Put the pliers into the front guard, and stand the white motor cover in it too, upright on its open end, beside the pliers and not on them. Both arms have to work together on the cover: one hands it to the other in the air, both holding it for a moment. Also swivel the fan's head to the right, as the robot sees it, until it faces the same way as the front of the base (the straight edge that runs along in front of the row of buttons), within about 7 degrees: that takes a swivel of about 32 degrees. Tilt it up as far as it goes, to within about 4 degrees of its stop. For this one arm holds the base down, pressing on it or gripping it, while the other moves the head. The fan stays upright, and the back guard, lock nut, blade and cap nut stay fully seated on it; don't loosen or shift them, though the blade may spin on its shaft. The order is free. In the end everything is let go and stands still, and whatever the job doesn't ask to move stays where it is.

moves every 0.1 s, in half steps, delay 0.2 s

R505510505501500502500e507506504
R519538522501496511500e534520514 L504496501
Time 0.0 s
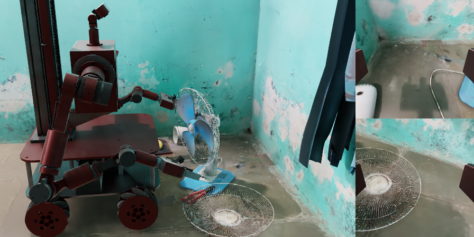C521 R518691593590540514526474407092e383684549 L508688802592538511512500401092e371696786

R532572548502492521500e565536528 L504496501
R541594578504486530500e595546541
R545604606502478538500e620548552
R544596633499470539500e643544561
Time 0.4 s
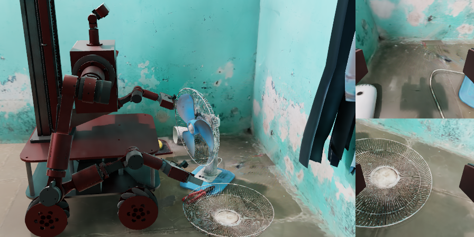C521 R521703601584551519533479408092e392688553 L508688802592538511512500401092e371696787

R538580646496462538500e655530564
R524562644492458537500e656516566
R515538631488456534500e653500563
R511516611488456528500e640486556
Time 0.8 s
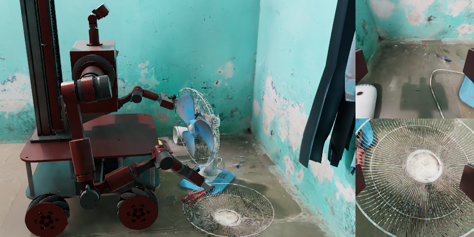C521 R527724630557574535560491420092e421696566 L508688802592538511512500401092e371696787

R508502583488462522500e620478546
R508494554487472515500e592478536
R507492529492484508500e556484522
R506494508e521494506
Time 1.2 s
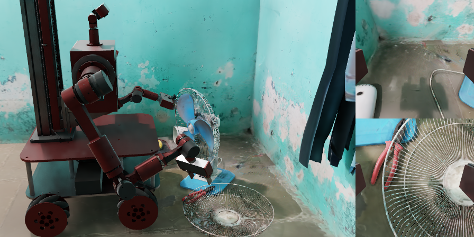C521 R527729654527588540583500445092e448694578 L508688802592538511512500401092e371696787

R506494500
R505496495
R505498495
R505498497
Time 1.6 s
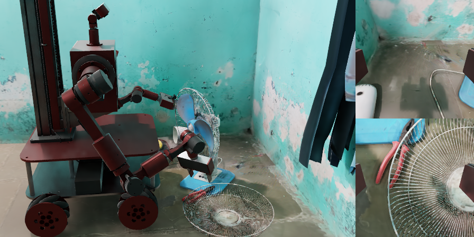C521 R527728655524589539585500447092e453693580 L508688802592538511512500401092e371696787

R505498497
R504498499
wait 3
R499500504e501500498
R494500515500502500500e507498498
R490502528499504502500e516494496
R485506537498506501500e526492497
R480510542496508501500e531488494
R474514542496510501500e538486492
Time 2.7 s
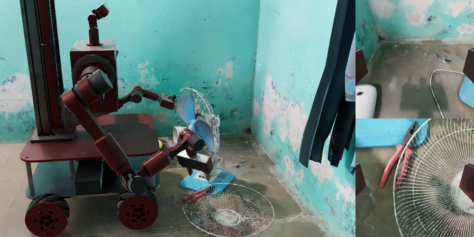C521 R526729660524589538584501445092e456692580 L508688802592538511512500401092e371696787

R473520538496510501500e540484490
R469528531494510500500e542482491
R467534522492512500500e542480491
R472536511492512500500e543478489
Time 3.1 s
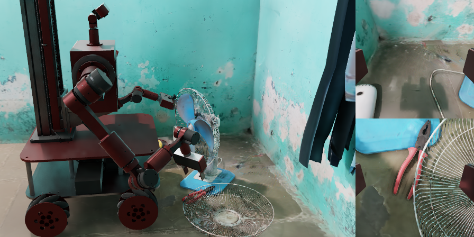C521 R520733668526591533579500438092e463689578 L508688802592538511512500401092e371696787

R475538501494510500500e539478488
R481534495494510500500e534480489
R484532489494510500500e529482492
R491524489496508499500e521486491
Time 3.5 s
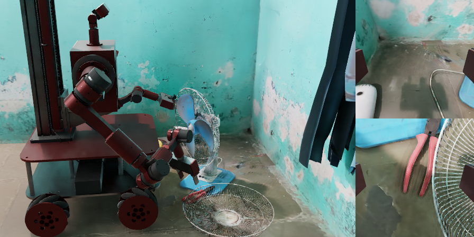C521 R513742670529593525572496430092e472684575 L508688802592538511512500401092e371696787

R494514492e512492495
R499504498e505498497
hold
hold
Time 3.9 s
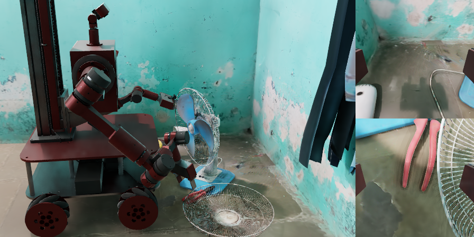C521 R511745668530593522569495428092e476682574 L508688802592538511512500401092e371696787

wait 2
R503502505498502501460
R506506510496504505460
R504506514496504507462e478518535
R504506514496504507474e468524539
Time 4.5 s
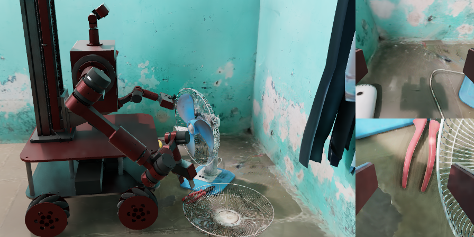C521 R512746669529593521568495427061e476682576 L508688802592538511512500401092e371696787

R502506515498504508492
R500504508e502498515 Le500500500
R502504507497502503500e506496516
R506514508
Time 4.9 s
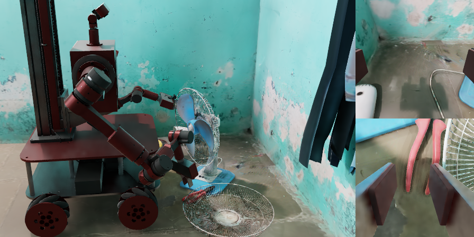C521 R513747671525595518566496425030e473684583 L508688802592538511512500401092e371696787

R506522508
R505524504
R505524504
R505526505
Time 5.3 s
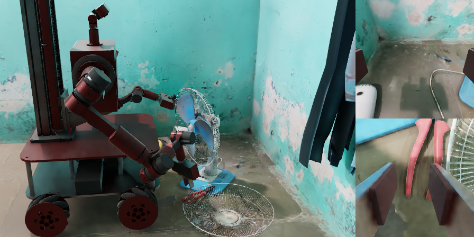C521 R514751673524596516566496425030e474684585 L508688802592538511512500401092e371696787

R503516503e508496500 Le500500500
R503514503
R505522504
R507528504
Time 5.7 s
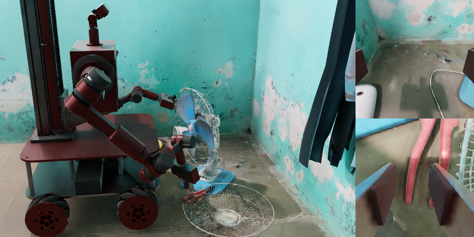C521 R515755673524596516566496425030e474684586 L508688802592538511512500401092e371696787

R503514503
R503514503
R505524504
R505526505
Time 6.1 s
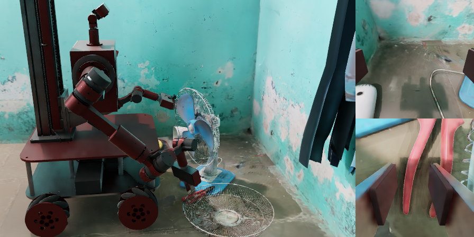C521 R516759674524596516566496425030e474684587 L508688802592538511512500401092e371696787

R503514503e507496504 Le500500500
R503510503
R504514501
R504516501
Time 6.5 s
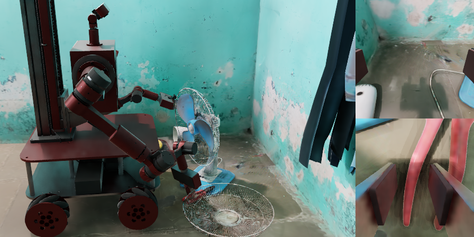C521 R517763675524596516566496425030e474684589 L508688802592538511512500401092e371696787

R501512502
R501508502
R501504502500500500470
R500500500500500500470
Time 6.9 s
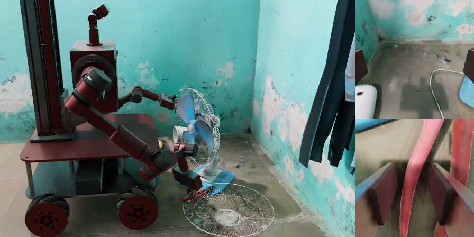C521 R518766675524596516566496425030e474684590 L508688802592538511512500401092e371696787

R500500500500500500486
R500500500500500500489
R500500500500500500488
R500500500500500500488
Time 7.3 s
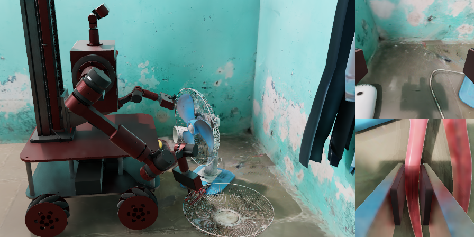C521 R518766676524596516566496425012e474684590 L508688802592538511512500401092e371696787

R490490514503498503490
R482478526507498506490
R489486516e513492499 Le500500500
R489486516503498503490
R485476525505496505490
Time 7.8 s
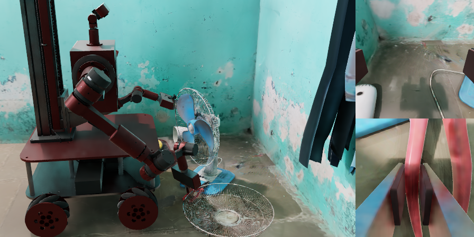C521 R516764678521596518566500425012e474684590 L508688802592538511512500401092e371696787

R484458512503504505490
R485442496501514504490
R488434482497518503490
R492432475494522500490
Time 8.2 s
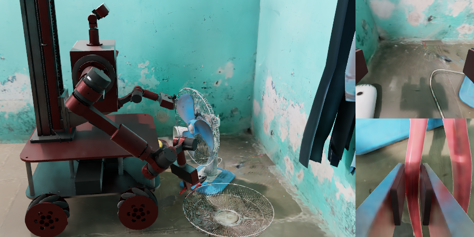C521 R512757681518596520565504424012e476682591 L508688802592538511512500401092e371696787

R498462485496512499490
R499492496
hold
hold
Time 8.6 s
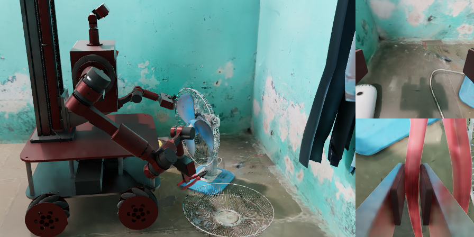C521 R511747678520597516556502417012e477681590 L508688802592538511512500401092e371696787

hold
R507496491
R512494480
R515494475e482512489
R513492475e477516494
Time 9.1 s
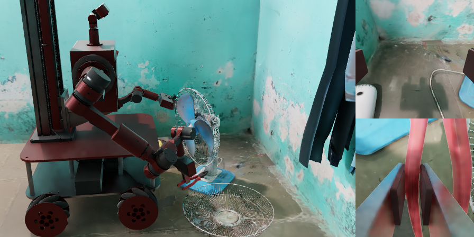C521 R511746676520597516556502417012e477682589 L508688802592538511512500401092e371696787

R511494476
R513494477
R511496482
R511498484498500501490e492504498
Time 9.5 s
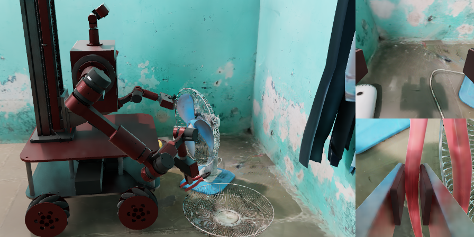C521 R514745671520597516556502417012e475683586 L508688802592538511512500401092e371696787

R512498478e491506495
R513500477
R513500477
R513498475499500502490
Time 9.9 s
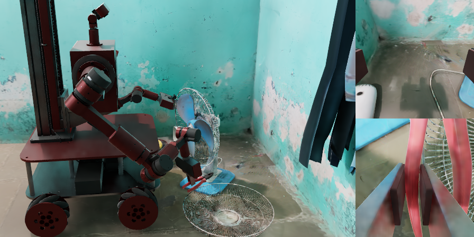C521 R518744666519597515556502417012e475683583 L508688802592538511512500401092e371696787

R515498475
R511500482
R511504484498500501490
R514506481
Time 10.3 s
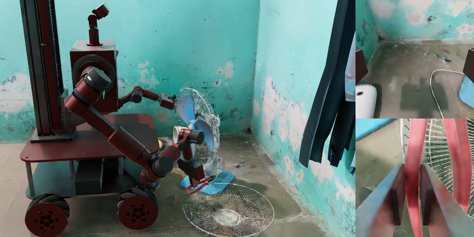C521 R520744662518597514556502417012e475683580 L508688802592538511512500401092e371696787

R517506478
R515508475498502501490
R515508477
R514506479
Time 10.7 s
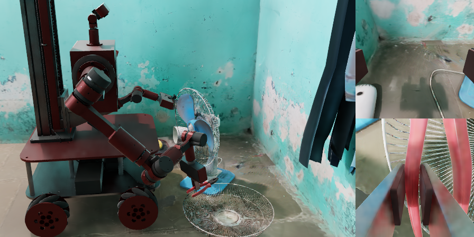C521 R523745658517598513556501417012e476682577 L508688802592538511512500401092e371696787

R510504486
R509510490498500501490
R510518488
R510522486
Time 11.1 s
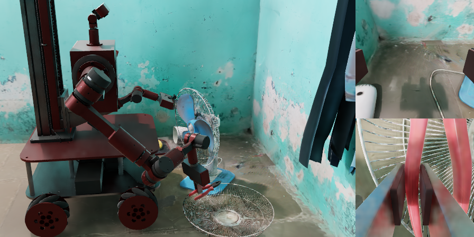C521 R525747654517598512555501417012e476682575 L508688802592538511512500401092e371696787

R510522486
R510520486498500501490
R508524492
R505528497
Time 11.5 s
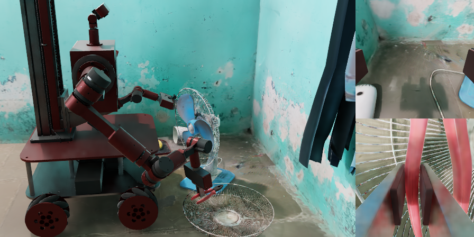C521 R528751651516598511555500417012e476682575 L508688802592538511512500401092e371696787

R502526499
R503526497
R502518499
R502518499
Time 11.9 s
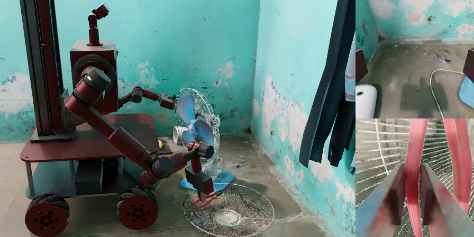C521 R529757650516598510555500416012e476682575 L508688802592538511512500401092e371696787

R504524499
R502528499499500502490e489510518
R502528499e489510518
R500520500
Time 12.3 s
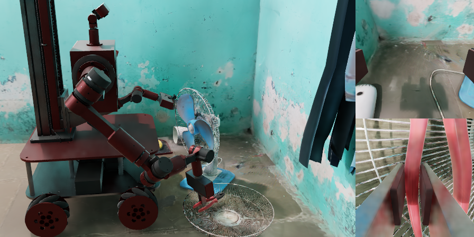C521 R530762649515598510555500417012e474683576 L508688802592538511512500401092e371696787

R500510500
R500508500
R500508500
R499506502
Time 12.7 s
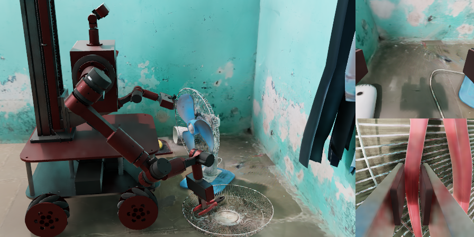C521 R530765650515598511555500417012e473684578 L508688802592538511512500401092e371696787

R499502502500500500518
R500500500498500499518
R500500500500500500507
hold
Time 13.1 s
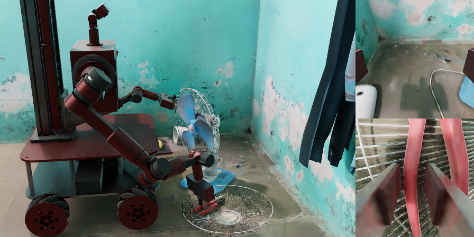C521 R530766650516598510555500417026e473684578 L508688802592538511512500401092e371696787

hold
hold
R499480498
R495460496
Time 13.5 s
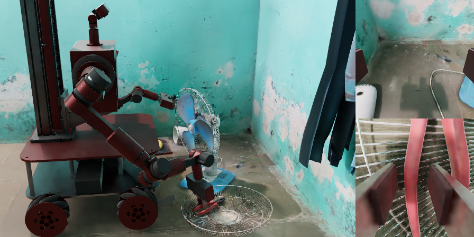C521 R530766650516598510555500417029e473684578 L508688802592538511512500401092e371696787

R493436496
R491420493
R491410493500500500540
R492408492500500500540
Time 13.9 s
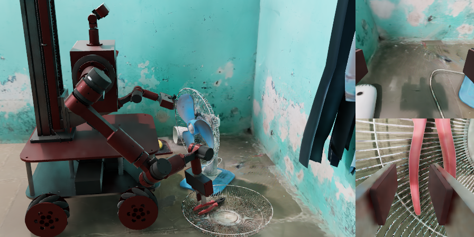C521 R528756649515598510556500417029e474683576 L508688802592538511512500401092e371696787

R497446495500500500537
R500488500500500500522
hold
hold
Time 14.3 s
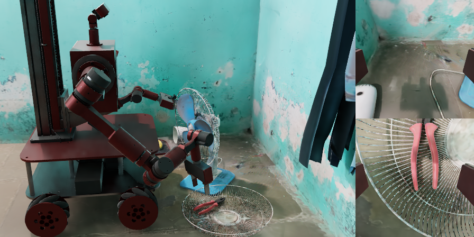C521 R527741648515598510556500417092e477680573 L508688802592538511512500401092e371696787

hold
L505510495499502502500e505502504
L522536481497504510500e524504517
L541568466498506520500e553506533
L552596461500510529500e576506548
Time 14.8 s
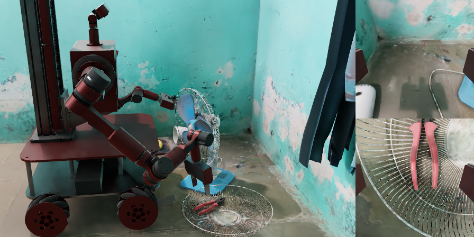C521 R527741648515598510555500417092e477680573 L510691800591541510511499401092e375697789

L555614467502508538500e594500559
L552624485509504544500e610492568
L545620517516500546500e618482574
L534610555523492546500e620470577
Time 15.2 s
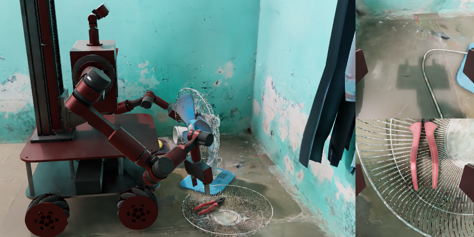C521 R527741648515598510555500417092e477680573 L521716793576564506505504400092e392696800

L520590591529484545500e616458576
L509562623536478543500e611450570
L503530646538474535500e600444565
L494506650536470529500e581444558
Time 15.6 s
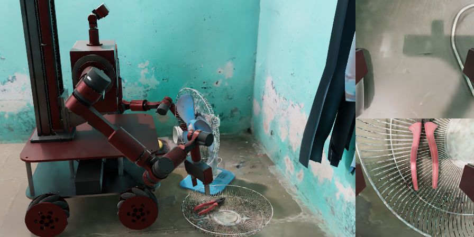C521 R527741648515598510555500417092e477680573 L525736807551582525510523403092e413690814

L492484635531472521500e566448547
L491478607525478513500e545460533
L493482562515488506500e524476519
L498492522505496504500e509490507
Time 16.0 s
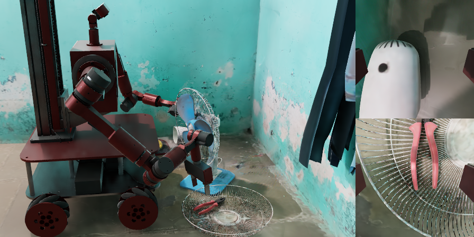C521 R527741648515598510555500417092e477680573 L523737837527580553522549416092e430680825

L499498504
hold
hold
hold
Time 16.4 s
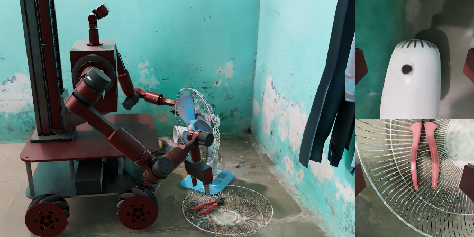C521 R527741648515598510555500417092e477680573 L523736843522578558524554419092e433677827

L505510505
L509520513
L510522515
L508520515
L508520515
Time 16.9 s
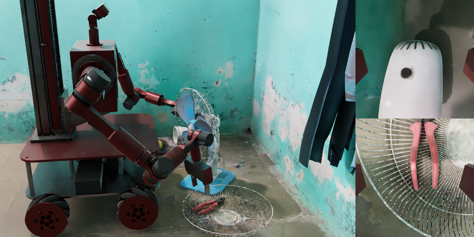C521 R527741648515598510555500417092e477680573 L523738845522578559523554419092e433677827

L510520515499500502500
L508518515
L508518515
L506520514
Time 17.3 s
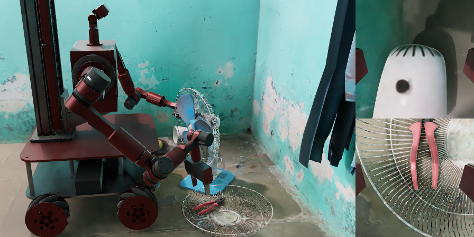C521 R527741648515598510555500417092e477680573 L525743848521578558523554419092e435676827

L506520514
L506520516
L505516512
L505516512
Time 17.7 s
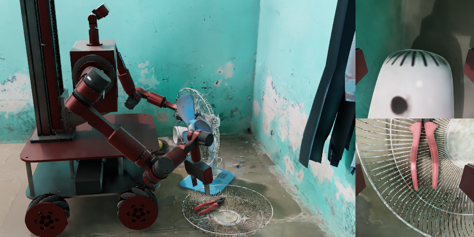C521 R527741648515598510555500417092e477680573 L527747851521578558522554419092e436676826

L504520514
L504522516
L504516514
L498512508
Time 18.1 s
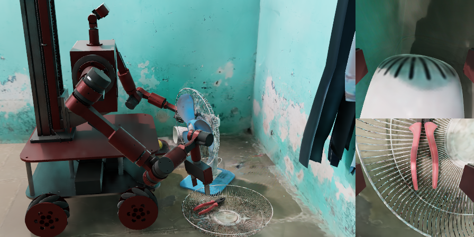C521 R527741648515598510555500417092e477680573 L527752854521579558522554419092e437675826

L490514506
L485508502
L484502498
L492500498500500500460
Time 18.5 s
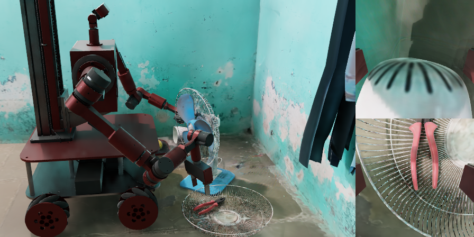C521 R527741648515598510555500417092e477680573 L527754855522579558523554419092e437676826

L498500499500500500460
L500500500500500500460
L499500502500500500460
L500500500500500500460
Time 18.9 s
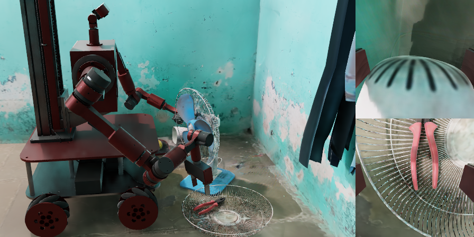C521 R527741648515598510555500417092e477680573 L526754855522578558522554419087e435676826

R504468495506502493500 L500474500
R508436492513504489500 L500448500
R508428492515504490500 L500430494
R509430490513506489500 L502420486499502502490
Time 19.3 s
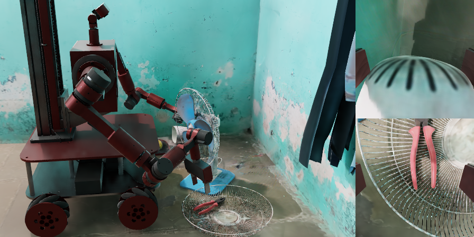C521 R528737648518597513555501416092e477680571 L525751854521579558523553419087e435676827

R509430490513506489500 L505414476498504501490
R509428490515506490500 L507404467496504501490
R510428488515506490500 L506406456496508501490
R509430490515506490500 L511408447494512500490
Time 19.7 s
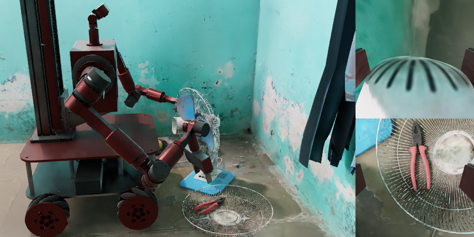C521 R530721646527594523551507414092e476679563 L526734850522580556520553418087e435673831

R508430492515506490500 L510414441492514500490
R511428491513506489500 L512418435492516500490
R511428491513504489500 L511424430492518500490
R510428493515504490500 L513424425490520497490
